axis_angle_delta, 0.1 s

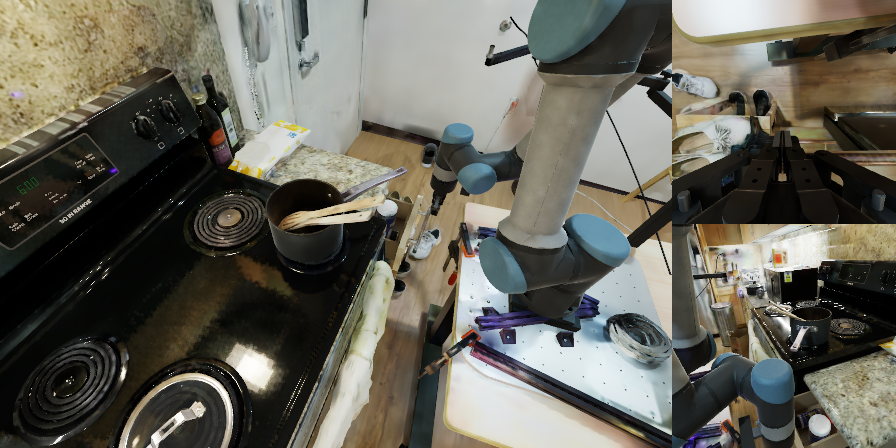R 301 -218 95, -3 -1 -100, 0 100 -1, 1. Camera 315 551 845, 26 -59 -76, -91 -41 0

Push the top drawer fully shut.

position: 5.0 0.0 -0.4; rotation: 0.04 -1.00 0.03 10.3; gripper: 0.0
